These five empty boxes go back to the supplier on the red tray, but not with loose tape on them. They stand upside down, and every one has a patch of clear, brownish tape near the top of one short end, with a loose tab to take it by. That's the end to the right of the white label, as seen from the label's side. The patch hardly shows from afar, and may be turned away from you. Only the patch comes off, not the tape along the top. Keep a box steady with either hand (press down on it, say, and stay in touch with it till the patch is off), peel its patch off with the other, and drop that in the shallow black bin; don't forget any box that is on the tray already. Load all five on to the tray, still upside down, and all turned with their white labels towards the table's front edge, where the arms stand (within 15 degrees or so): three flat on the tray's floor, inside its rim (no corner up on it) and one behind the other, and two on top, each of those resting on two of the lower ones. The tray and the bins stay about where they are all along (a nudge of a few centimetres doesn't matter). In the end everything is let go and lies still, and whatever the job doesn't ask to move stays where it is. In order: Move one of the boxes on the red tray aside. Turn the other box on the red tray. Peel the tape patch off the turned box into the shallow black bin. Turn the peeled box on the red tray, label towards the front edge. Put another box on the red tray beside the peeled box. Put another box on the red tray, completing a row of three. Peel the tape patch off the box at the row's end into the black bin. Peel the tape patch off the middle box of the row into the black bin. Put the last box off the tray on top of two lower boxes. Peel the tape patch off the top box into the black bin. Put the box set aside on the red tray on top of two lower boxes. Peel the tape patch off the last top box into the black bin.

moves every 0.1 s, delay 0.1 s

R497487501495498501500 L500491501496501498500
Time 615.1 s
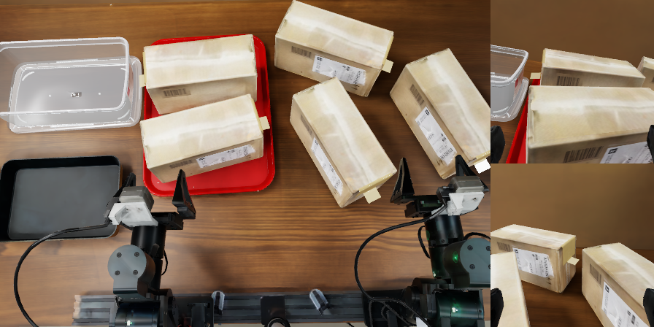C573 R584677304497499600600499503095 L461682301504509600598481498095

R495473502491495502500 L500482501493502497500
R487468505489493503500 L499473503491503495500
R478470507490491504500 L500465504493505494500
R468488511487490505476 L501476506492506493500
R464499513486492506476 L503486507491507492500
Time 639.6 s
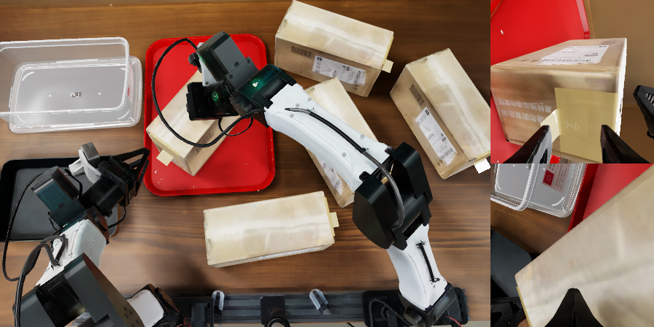C573 R473690337436575519576557530000 L450701316552534578525406524034

R498486491504508498500 L514524487499506488500
R497485490504506499500 L515521486497505489500
R500488493503505499500 L515513488498504491500
R503489497504505500500 L515509491498504493500
R504491499504505501500 L516509491496504492500
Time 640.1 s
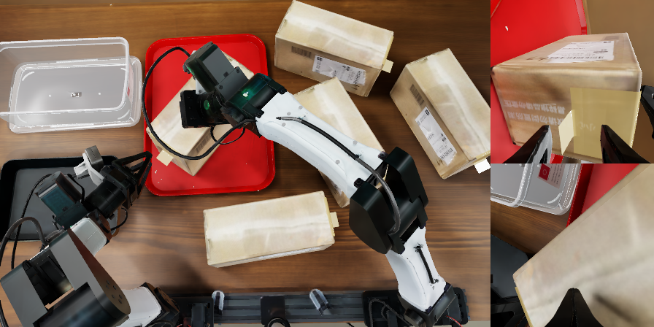C573 R471692335440577522579554528000 L450705316556529578523405520034

R504492498503504501500 L517510493495503492500
R504491497503504501500 L518509495496503492500
R503490497503503501500 L520511495495503492500
R504490497503503500500 L520514492492503491500
R504490497502503500500 L517514490492503491500
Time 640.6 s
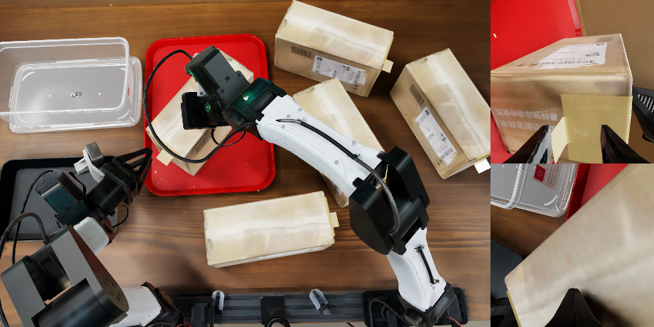C573 R471694335440576524579554527000 L451704318556527578523404517034

R504490497502503500500 L515513490493503492500
R504490497502503500500 L515513490493503493500
R504490497502503500500 L515512490494503493500
R503491498502503500500 L515512490494503493500
R501491499502502501500 L513510491495503494500
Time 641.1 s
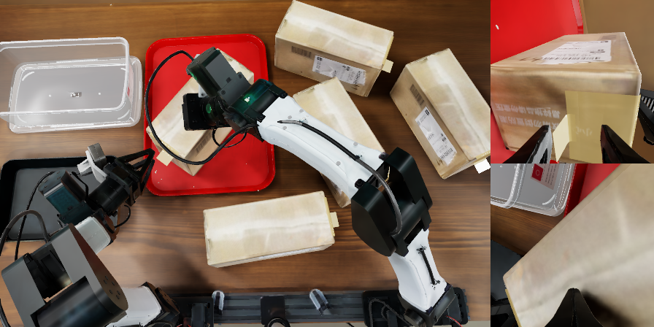C573 R472694334441577525580554526000 L453706317557528577520404520034

R500491500 L509505495497502496500
R499493501 L505501497
R499496500 L503500498
L502500499
hold
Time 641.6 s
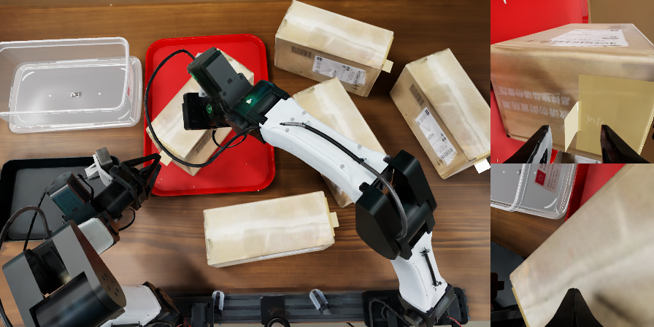C573 R472691334441576527580554526000 L455707315559528575516404523034

hold
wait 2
R497505500500499500500 L503500502501499501500
R495511499500497500500 L506500504501497501500
R498518498499498498500 L507501507499497500500
R502526496497498495500 L504504508496496498500
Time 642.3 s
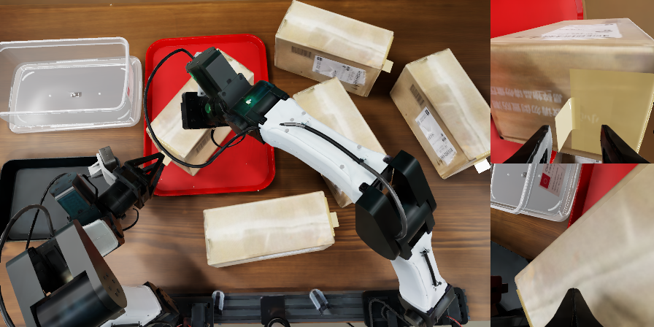C573 R471691335439575528579555527000 L458707316560526576518404520034

R504526496496499495500 L500504508496496499490
R503524497497499495500 L499503507497496500490
R503524497497499495500 L497502505499497501471
R503523497497498496500 L496502504499497501475
R503523498497499496500 L496502503499497501493
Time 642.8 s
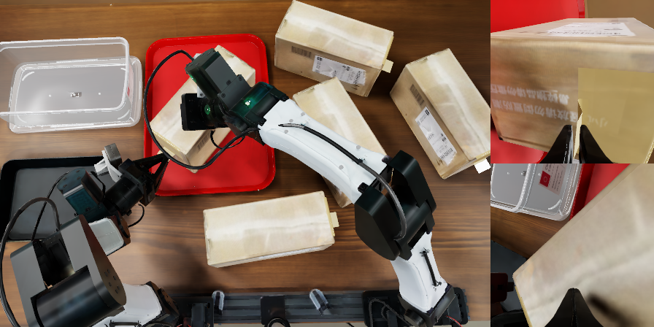C573 R471691334440575527580554527000 L459707318560527575515404523005

R503522498497499496500 L496501503500497502500
R502519499497499496500 L496501503
R502517499498499497500 L496501502
R501514500498499497500 L491487501502498502498
R501513499498499497500 L487472501503499502498
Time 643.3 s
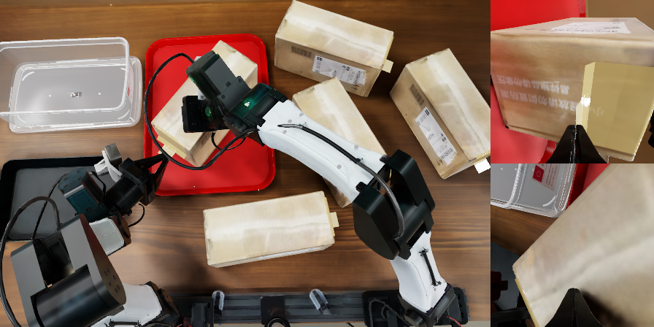C573 R472693334441576527580553527000 L459708318559528576515404524002

R501512500 L487465502506500504498
R501512499 L486455500511501505498
R501512498 L485455496510501505498
R500511497 L487460497509501505498
R500511497 L488460499511502506498
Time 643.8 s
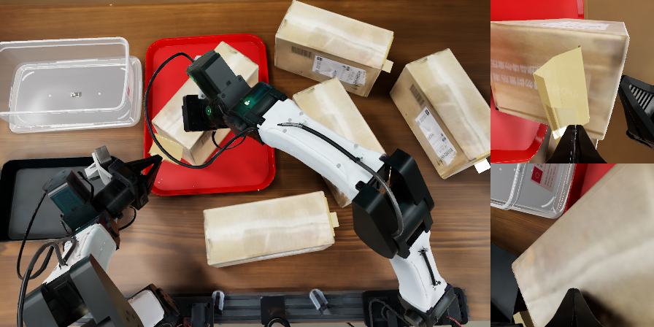C573 R472694334441576527581553527000 L457700314558530576512405529002

R500511498 L489464498510502505498
R500511497 L489465497509502505498
R500511498 L490466499510502505498
R500511497 L491468500510501506498
R500511497 L492472499509501505498
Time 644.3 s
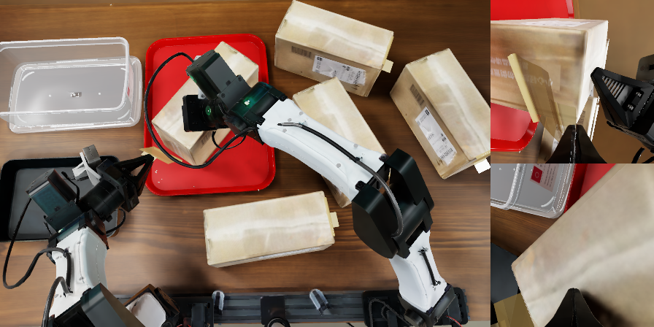C573 R472694334441576527581553527000 L455692312558530576513405528002

R500511498 L492475498507501504498
R500511498 L492476497506501503498
R500511497 L492476497507501504498
R500511497 L492476498507501505498
R500511497 L492478500508501505498
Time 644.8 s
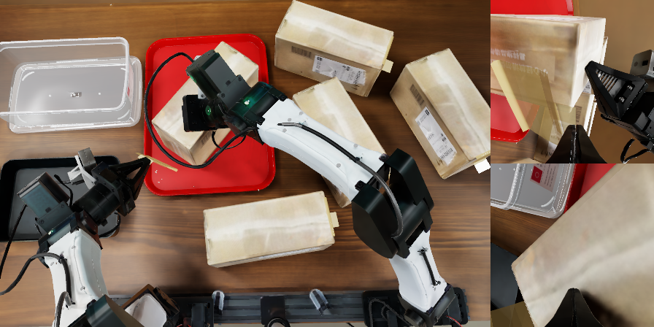C573 R472694334441576527581553527000 L454689309558531575512405530002

R500511497 L493479503509501505498
R500511497 L494481503508501504498
R500511498 L494481503508501503498
R500511497 L494482503507501503498
R500511497 L494482503507501503498
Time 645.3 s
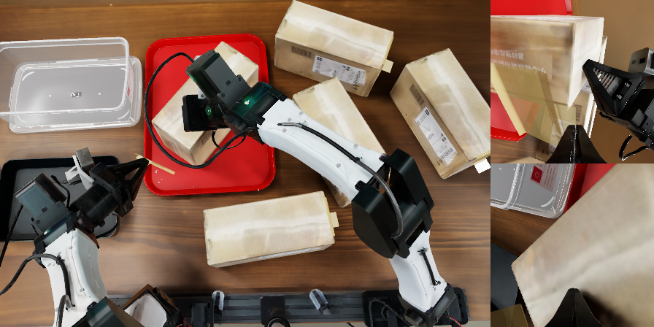C573 R472694334441576527581553527000 L453688309558531575513405529002

R500511497 L496485502506501503498
R500511498 L498491501504501502498
R500511497 L500496500
R500511498
R500511497
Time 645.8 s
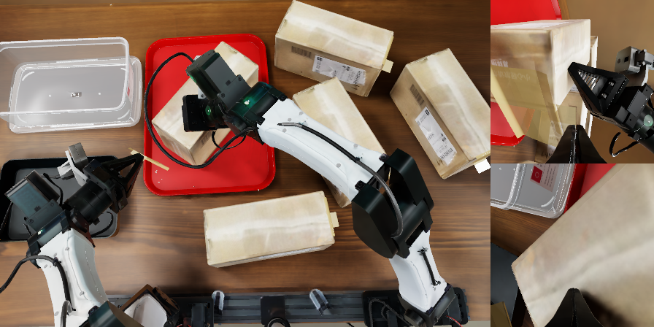C573 R472694334441576527581553527000 L452684310558528576516404523002

R500511497
R500511498
R500496501500500500500 L500503500499499499498
R500481505503501502500 L500506499
R499467508505502504500 L501509499497499499498
R499463510506502505500 L502510498497500498498
R498460509506501505500 L502510498497500498498
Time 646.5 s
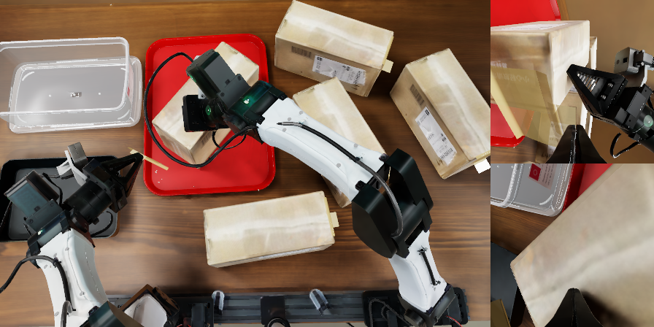C573 R472694334442577526581552527000 L452684310558528576517404522002

R496457508505501505500 L502510498497500498498
R496452508507502505500 L489516496495501502498
R497448508508503506500 L476522494494503506498
R498448506509504506500 L463521496499506515498
R497447504509505506500 L458518497506509523498
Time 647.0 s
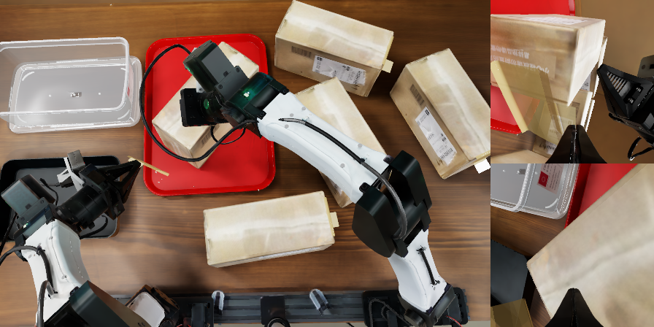C573 R472688335443578526582551527000 L448688307560533573510406534002

R497446503509505507500 L461518496508511525498
R497444503509505507500 L461521495507512525498
R499444503509507507500 L461522494505512525498
R500443503509507508500 L462523493504511523498
R500443502509508508500 L462523491502511521498
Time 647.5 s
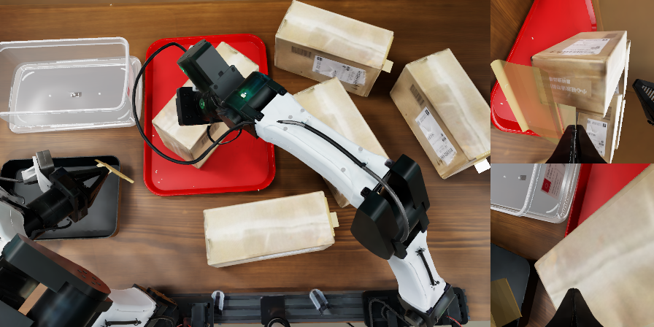C573 R472685334446578530584548526000 L431693306558543569534410528003

R501440502509508508500 L461524490500510519498
R501436502510508508500 L462524491499510518498
R500435503510507509500 L466522491499509517498
R501437503509507509500 L472520491498508514498
R501440502509506509500 L477518491497507511498
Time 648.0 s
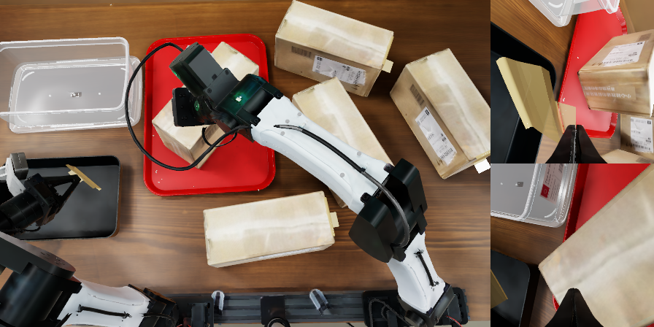C573 R471683334449579535586545524000 L415699303552555565556420523003

R501442502509506509500 L481517493497506509498
R501445501508505509500 L485515494497505507498
R501445502508505509500 L491512495497504504498
R502445502508505509500 L493513496497503503498
R502446502507504509500 L495514496498502502498
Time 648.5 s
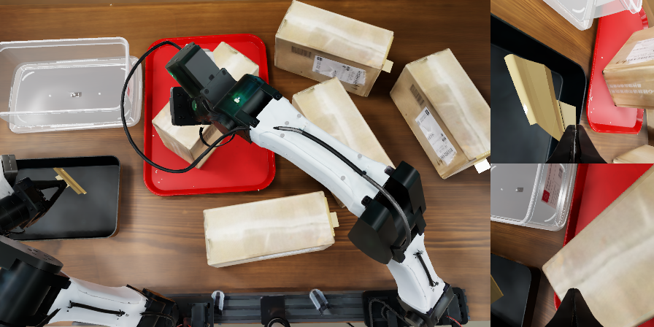C573 R471681334451579537587544522000 L408702302549561562565427520003

R501448501507504509500 L494515497498502502498
R500447502507504510500 L494516497498502502498
R501454500506504508500 L493516498498502502498
R501462499505503507500 L493515498498502502498
R502476499503502504500 L494512498498501502540
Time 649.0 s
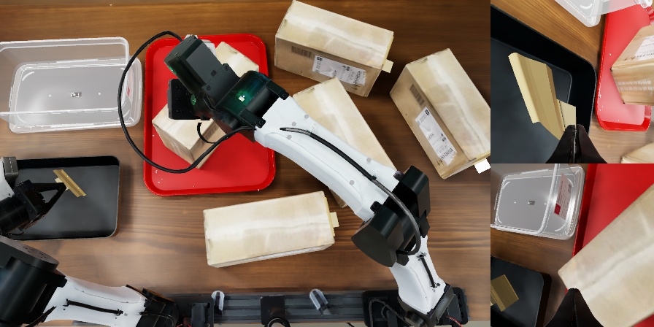C573 R471671334448574542585547521000 L407705301549562561567429519003

R501492500 L496510498498501501540
R500503501 L498509498498501500527
R500507500 L498509499498501500506
R500507500 L498509499
R500507500 L498509499
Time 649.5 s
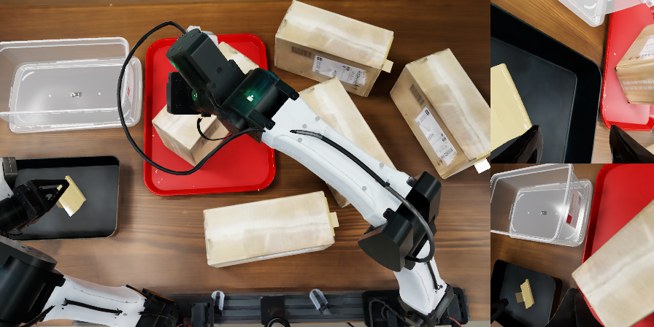C573 R472665334446571545584550521000 L406706301548563560569430518046

R500507500 L499507499
R499507500 L499504499
R499506500
R499506500
R499506501
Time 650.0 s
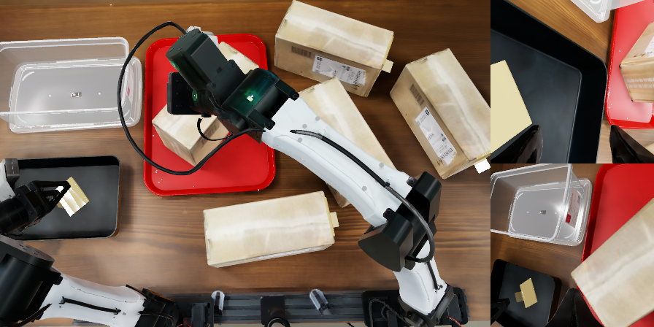C573 R472665334447572545584550521000 L406708301549564559569430519046

R499505501
R499505501
R499505501
R499504500
hold
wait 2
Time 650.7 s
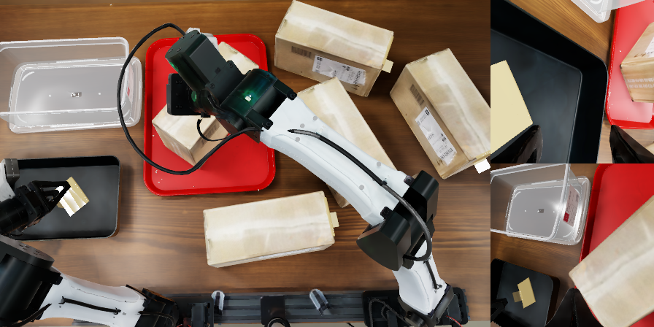C573 R472667334447572545585549521000 L406708301549564559569430519046

R504506502499503501500 L508488505500501499500
R508512504498506503500 L517476510500502498500
R511516504497508503500 L518472512
R516510501496510504500 L528473520500504498500
R516495501498513508500 L534476525499504498500
R518487501498514509500 L540480527498504496500
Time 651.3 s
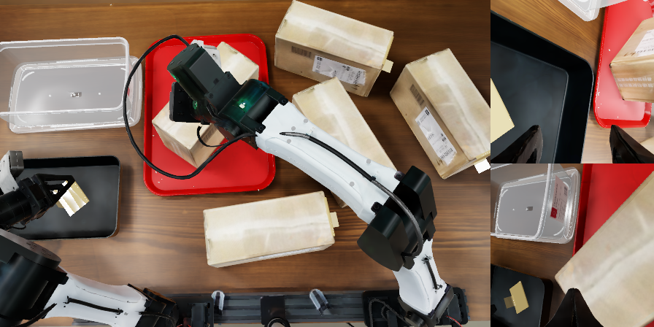C573 R472677335449574544585550514000 L410704304552564556568429518046

R520485502498515510500 L538477529499503496500
R520488503498516510500 L536475529499502496500
R521492503497517510500 L535473530499502497500
R519492503498513508500 L525475524
R520492504498514508500 L526475524500501498500
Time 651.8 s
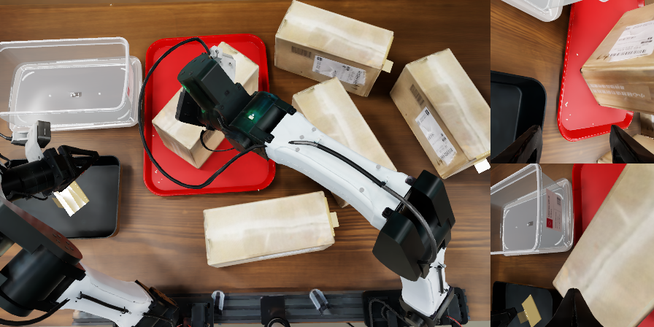C573 R475678335450571550581558499000 L423700315558565549567427516046

R521491505498515509500 L530477525499501497500
R523492505498517509500 L537477529498503496500
R524493506498517510540 L540476529497503495500
R525494506498518510540 L539477529497503495500
R526495506497518510533 L539480528496503494500
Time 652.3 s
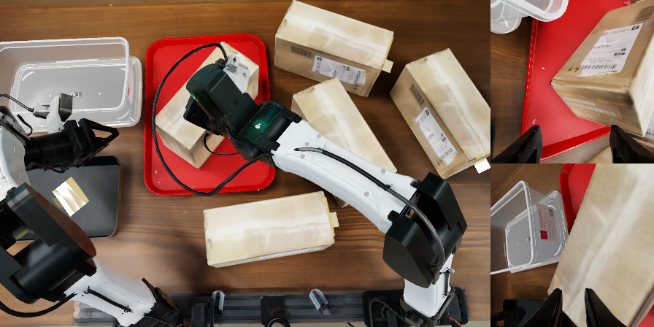C573 R479681335452568555575565484028 L434695325562565544566426514046

R526495506497518510512 L539482528495503494500
R525494506497518511505 L539484528493502493500
R525493506498518511500 L539486525492502493500
R525493506498518511500 L539486525492502493500
R525494505498518510500 L539486526493503494500
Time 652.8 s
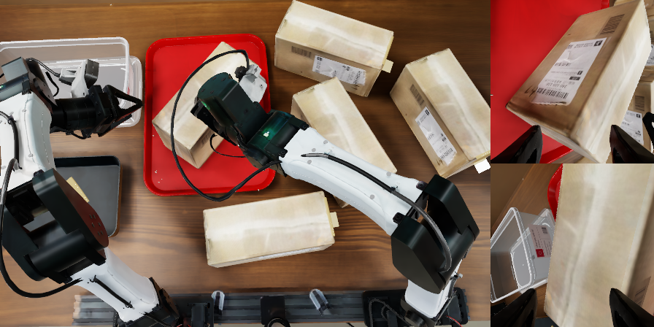C573 R484684336456567560563570468050 L447689338567564538565425512046

R525494505498518510500 L539486527493503494500
R524494505498517510500 L538490525494503494500
R523493505498516510500 L534493521494502495500
R522492505499514509500 L530496517494502495500
R520491505500512508500 L526496514494502495500
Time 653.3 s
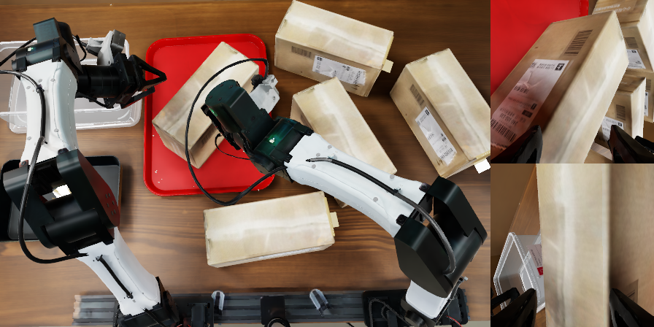C573 R489686337461566565550574455050 L459685350571563532563423512046

R518490504500510506500 L523497510495502496500
R517490504500509505500 L520499507496501497500
R516489503501508505500 L519499506496501497500
R516490503501507504500 L517500505496501497500
R515490503501507504500 L516501504496501497500
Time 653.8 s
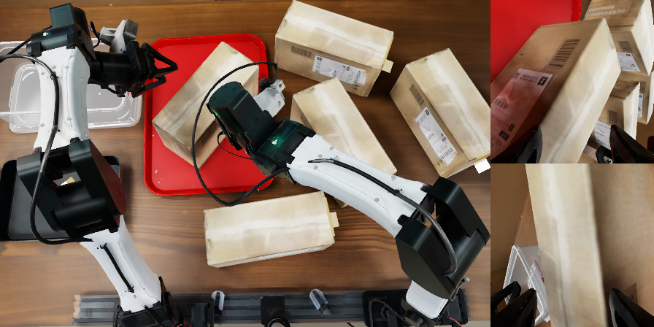C573 R491687338464565567542575449050 L464685354572563529562423513046

R515490503501506504500 L517501503496502497500
R515490503501506504500 L517501503497502497500
R515490503501506504500 L517500503497502497500
R513488502502505503500 L514499501497501497500
R513488502502504503500 L512499500497501498500
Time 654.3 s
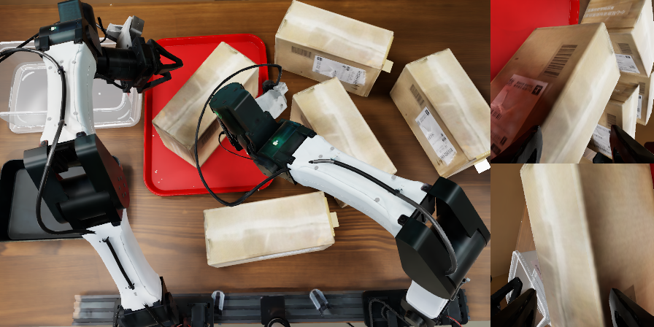C573 R492688338465565567538575447050 L466686357573563527562422514046

R512488502502503502500 L511498498498501498500
R512488502502503502500 L511498498498501498500
R510490502502503502500 L512499497497501498500
R506495501 L512499497497501498500
R503500500 L510499498498501498500
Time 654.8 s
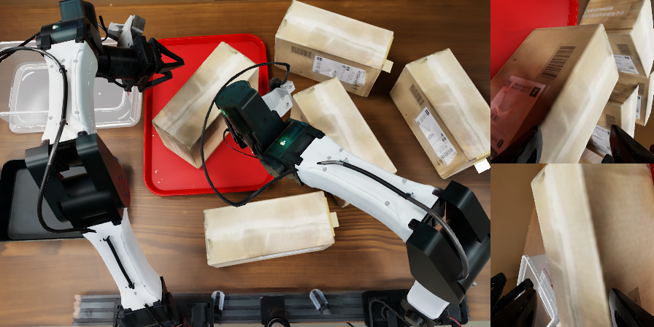C573 R494684339465563569535577447050 L467686357573563527561422514046

R501502500 L506499498
L502499499
hold
hold
hold
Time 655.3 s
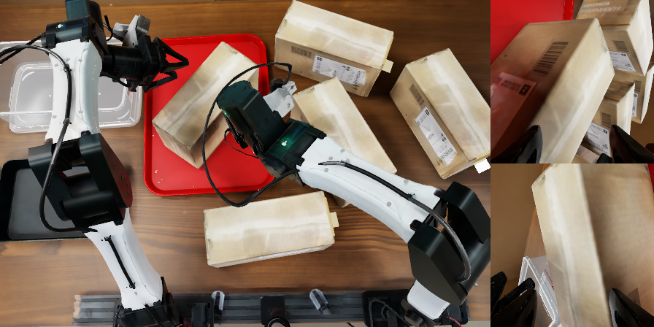C573 R495684339466563570535577447050 L469685357574562525560422515046

hold
R495515504499499499500 L502513502
R491529509 L504525505499500501500
R488543512497498498500 L507537506
R492546507494498496500 L506533502496500501500
R495549501494497495500 L503536498495500501500
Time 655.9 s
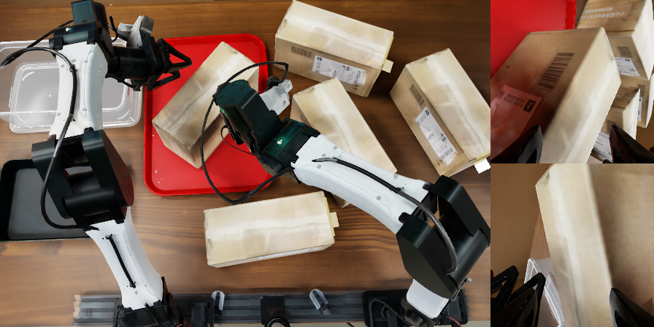C573 R493688342465561571533579448050 L471690359574561526560421513046

R494544497497497498500 L499537497497499501500
R489534500497497498500 L503525493499499501500
R485527503496497496500 L509512488499499502500
R476509504498495500500 L517499485498501499500
R468492505501493506500 L524489483498503496500
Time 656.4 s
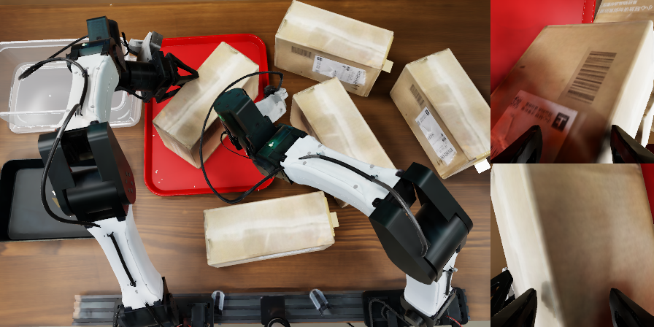C573 R492699343467564570534577446050 L473700358575561525559421515046

R470483503503493508500 L525492483497504495500
R469477503504493509500 L528493483495505492500
R471464501503492508500 L524475486496503494500
R473451500502491507500 L521457490497502495500
R471440499503485508500 L517448489496495495500
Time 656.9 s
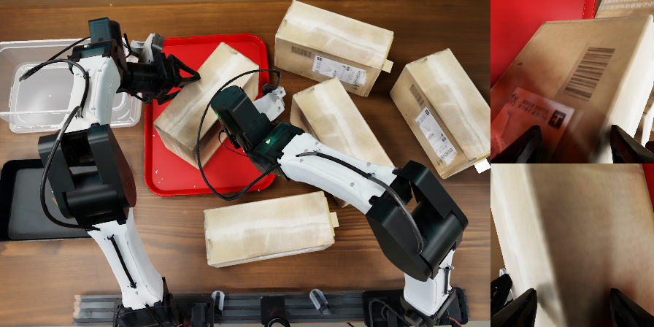C573 R492699343468566568536575444050 L473700356574563524560422518047

R470431499505480510500 L515443490499489494500
R470444494504473510500 L514454484499483493500
R470462489503468510500 L512469478497479493500
R469479487501466508500 L512485473494477493500
R467489485501465507500 L512493472492476493500
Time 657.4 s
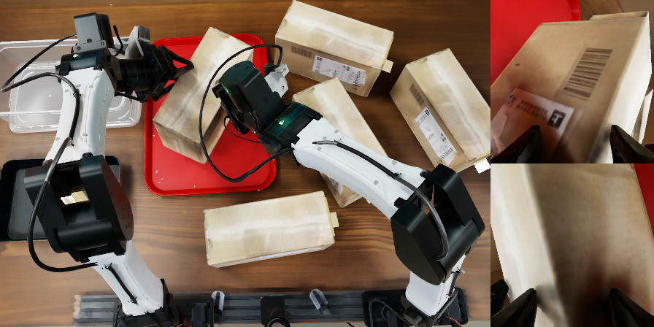C573 R492687346457565563543576451050 L471687355566562542557422526047

R467489485501465507500 L512494471493476492500
R467488485501465507500 L513494473494476493500
R467488485500465507500 L511495474495476494500
R466488485500466507500 L508495476497475495500
R465489486501466508500 L506495478498475495500
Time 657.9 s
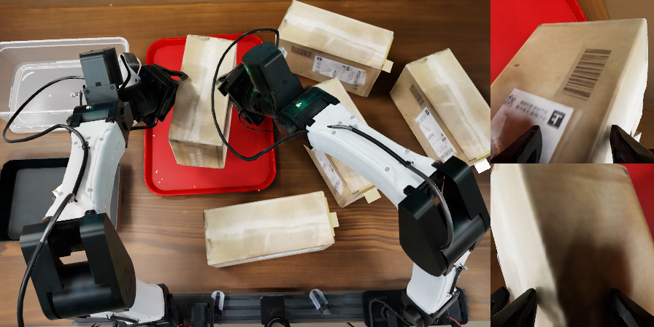C573 R492687346442566548554575463050 L469687348547563562544422545047

R465490485501466508500 L504495478499474495500
R465490484501466508500 L504495479500474496500
R466490484500466508500 L503494480501474496500
R465490483500466509500 L502492482502473496500
R465489482501466510500 L500491483503472496500
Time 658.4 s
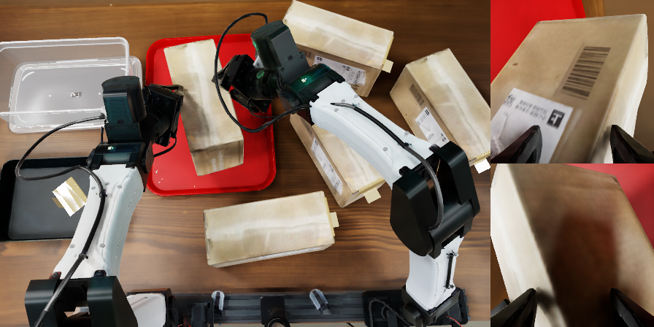C573 R490687348431566531562575477050 L468686340523563574526423558047

R465493481500466510500 L500493483504472496500
R465497480500467510500 L500496484505471496500
R467509481499470509500 L501510486503472497500
R470520481498474508500 L502523488502474498500
R471520479497478508500 L500523491502479498500
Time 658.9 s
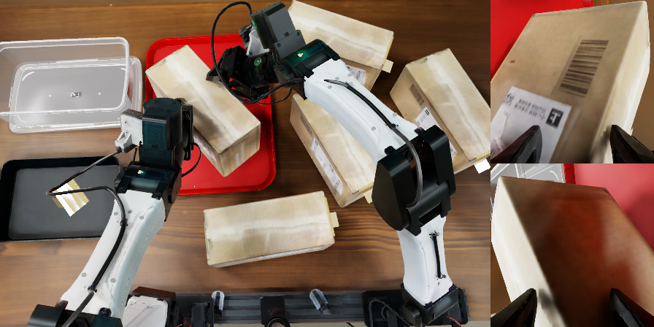C573 R487689350425565514565576493050 L470688334498563578506422563047

R476525481496483506500 L500525494501487499500
R480524483496488506500 L501523496501494499500
R483524486496491505500 L503520497501499499500
R485520483495491505500 L503514497
R487514484495492503500 L497506497501498501500
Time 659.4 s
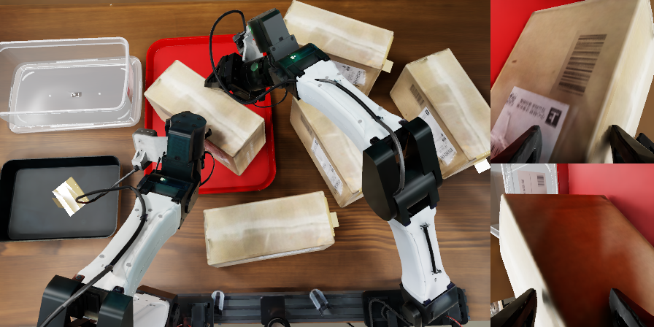C573 R485697351424564511565576499050 L471698332490563577498423563047

R488507488497493503500 L492499497501496502500
R488505488497493504500 L492498498501496502500
R490504492497494503500 L491497496502496502500
R493504495498495502500 L488496495502496503500
R494503497498495502500 L487496494502495503500
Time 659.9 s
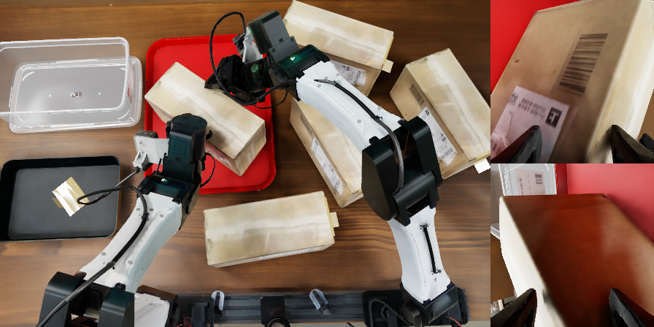C573 R485697351424564510564576499050 L471700332490564576497423564047

R495501498498495502500 L488494493502496503500
R495499500499495503500 L489492493502497502500
R496499502500495503500 L490491494502497502500
R499500503500495503500 L491492494501498502500
R498501502500495503500 L491493496
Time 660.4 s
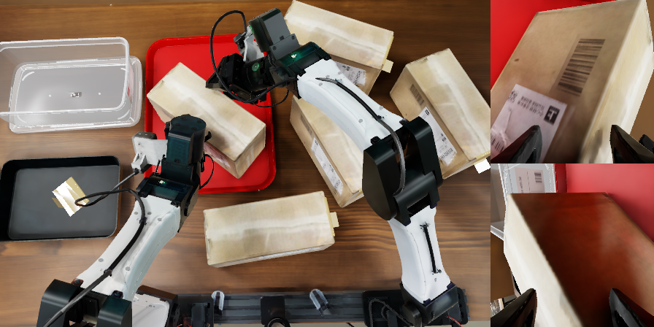C573 R486696351424565509565576498050 L471699330490564576498424564047

R495502501500495503500 L491492498502498501500
R493503499499495503500 L491491499503498502500
R492503498499495503500 L492491499503498502500
R493504498499495503500 L491491499503498502500
R493504498499495503500 L491492499503498502500
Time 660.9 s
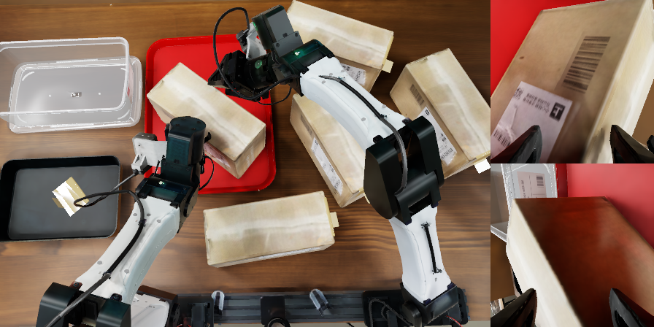C573 R487696352424564510564576499050 L471698330491565576498424565047

R494504498499496502500 L491494499502498502500
R496503498 L493498499501498502500
R498500499 L494501499500498502500
R498499499 L496502498
L497502498
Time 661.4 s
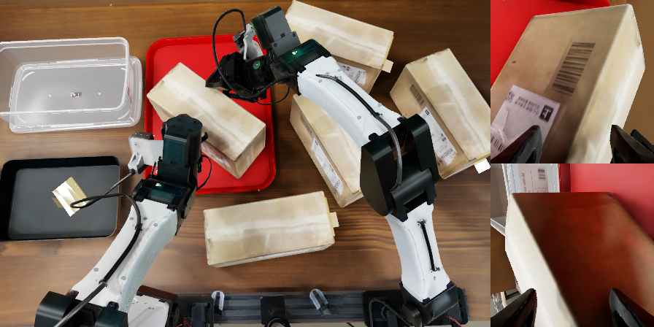C573 R486697352422563506563578500050 L470696330490563577498422563047

L498502499
hold
hold
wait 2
R499488499502501499500 L501483505502505501500
R499476498504502499500 L502466510505510501500
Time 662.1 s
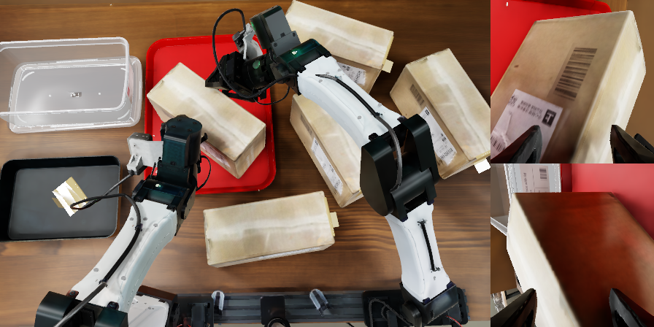C573 R486696351422563506563578501050 L469697329488563577498423563047

R500467499505504498500 L503449513506517502515
R500460497506505498500 L506436516508523503515
R500450496507505498500 L507447519506528503507
R501442495508506499500 L508463521504530504500
R505447490509507499500 L509478523503532504500
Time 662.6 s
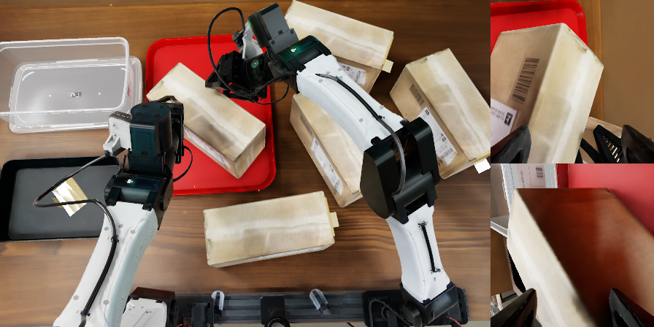C573 R486693350426566507567575499050 L465682332499560580512421560061

R509457484508508498500 L510486524503533505500
R513468477506508496500 L509491523503534504500
R515478475505509495500 L509491523504534504500
R516483475504510495521 L509491522505535504500
R517483474504510495521 L509491522505535504500
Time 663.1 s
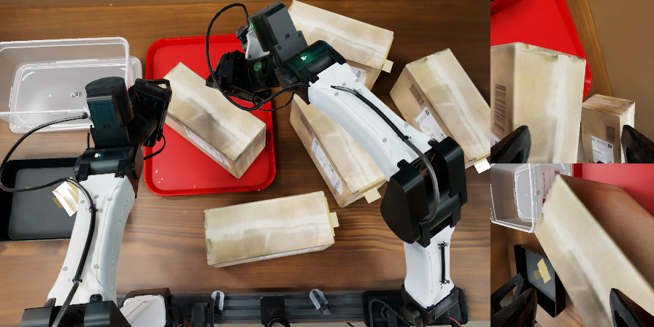C573 R489682343428568517569572501056 L461680340521561576535423553061

R518485474505510496510 L508491522506534504500
R519488474506510496500 L507491523508534503500
R520493473505511495500 L506491522509533503500
R520497473505511495500 L505492522509533503500
R520498474505511495500 L505491521509533503500
